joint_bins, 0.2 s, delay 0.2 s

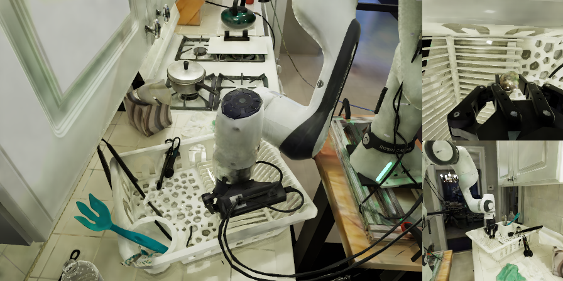R joints -14 20 40 -134 -30 147 117, 455 239 59, 2 -2 -100, 92 40 1, 38. Camera 474 644 684, 4 -73 -68, -100 -6 0

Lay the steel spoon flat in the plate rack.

130 130 126 128 126 129 130 0
